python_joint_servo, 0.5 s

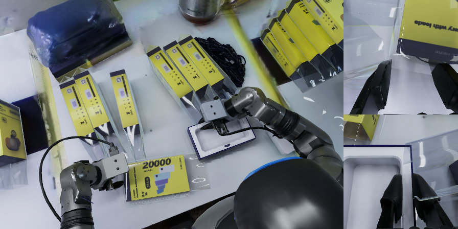R joints -36 -39 29 -10 1 33 68, 249 -35 43, 0 71 -70, 100 -1 0, 11. L joints -15 72 -18 8 -7 -4 -74, 205 234 27, -2 -45 -89, -100 1 2, 49. Camera 90 117 762, 29 -11 -95, -35 -94 0
right.servo_j([-0.633, -0.672, 0.502, -0.168, 0.023, 0.583, 1.188])
right.gripper.move(0.011)
left.servo_j([-0.256, 1.250, -0.307, 0.135, -0.127, -0.062, -1.285])
left.gripper.move(0.049)

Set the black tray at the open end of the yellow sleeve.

right.servo_j([-0.634, -0.673, 0.501, -0.168, 0.023, 0.582, 1.188])
right.gripper.move(0.004)
left.servo_j([-0.254, 1.255, -0.332, 0.128, -0.196, -0.072, -1.249])
left.gripper.move(0.050)
